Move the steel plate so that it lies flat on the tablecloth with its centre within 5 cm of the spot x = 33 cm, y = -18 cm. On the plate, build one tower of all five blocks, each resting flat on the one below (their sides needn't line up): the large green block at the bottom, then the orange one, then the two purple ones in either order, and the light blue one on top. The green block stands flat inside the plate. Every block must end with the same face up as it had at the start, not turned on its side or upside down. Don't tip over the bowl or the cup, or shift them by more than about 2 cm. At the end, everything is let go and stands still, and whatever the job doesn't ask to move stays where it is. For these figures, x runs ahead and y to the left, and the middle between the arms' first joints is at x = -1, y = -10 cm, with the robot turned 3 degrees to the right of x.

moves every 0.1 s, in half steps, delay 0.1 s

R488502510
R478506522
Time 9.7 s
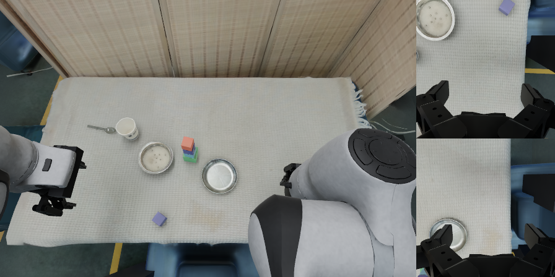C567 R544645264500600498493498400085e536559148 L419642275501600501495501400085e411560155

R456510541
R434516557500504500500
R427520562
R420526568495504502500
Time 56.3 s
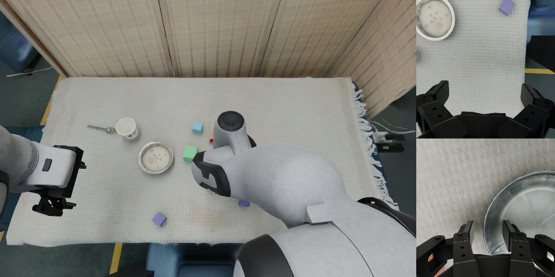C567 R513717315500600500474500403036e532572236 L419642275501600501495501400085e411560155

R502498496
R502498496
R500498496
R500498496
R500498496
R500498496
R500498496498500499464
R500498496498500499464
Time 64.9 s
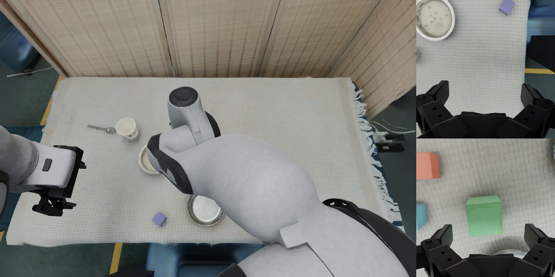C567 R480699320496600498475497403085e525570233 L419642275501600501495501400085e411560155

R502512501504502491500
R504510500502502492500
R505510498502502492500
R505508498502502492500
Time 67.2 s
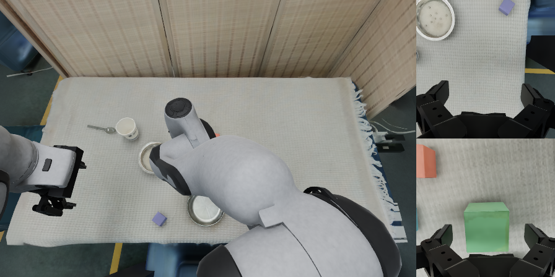C567 R480711320501600500480500402085e522575238 L419642275501600501495501400085e411560155

R497520514
R497506516
R497500516501494503460
R497500514499494502460
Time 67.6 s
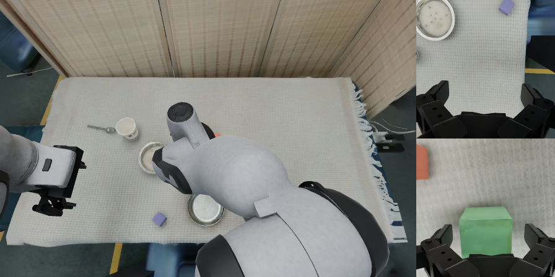C567 R481715320501600500480500402084e522577240 L419642275501600501495501400085e411560155

R497500514499494502460
R499502511499496502460
R499504506499498502460
R499504502497500501460
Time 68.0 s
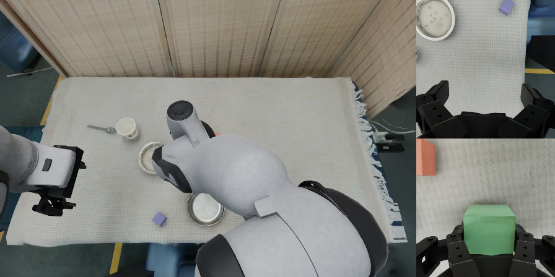C567 R480714322500600501482501402047e522578240 L419642275501600501495501400085e411560155

R500504500497500501460
R501502498497502501460
R502490492
R504476487
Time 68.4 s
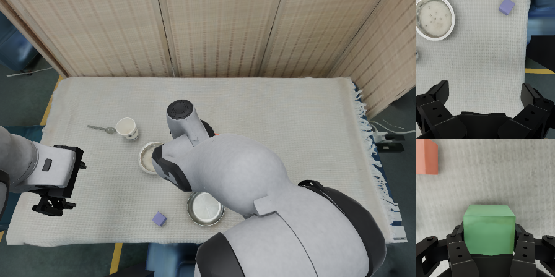C567 R480714322500600500483500401047e522578240 L419642275501600501495501400085e411560155

R511452461
R518430435
R525424408
R530424385
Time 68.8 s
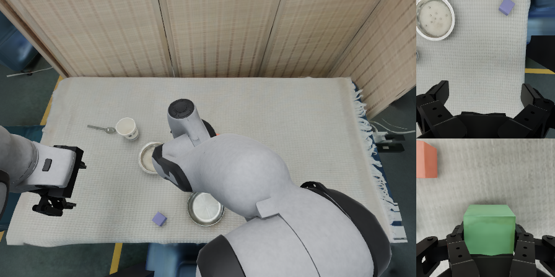C567 R482711320500600500482500402047e523575237 L419642275501600501495501400085e411560155

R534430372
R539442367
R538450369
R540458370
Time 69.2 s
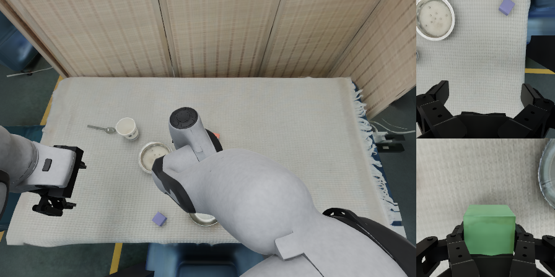C567 R485705308501600498482498402047e525567229 L419642275501600501495501400085e411560155

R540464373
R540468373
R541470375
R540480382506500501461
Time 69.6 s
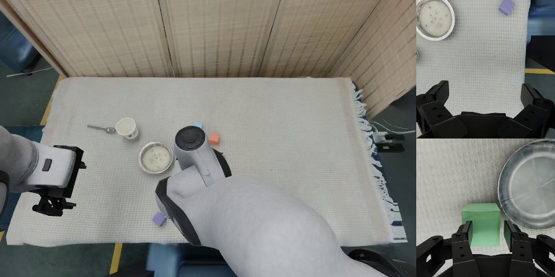C567 R489703293500600497483497402032e527561219 L419642275501600501495501400085e411560155

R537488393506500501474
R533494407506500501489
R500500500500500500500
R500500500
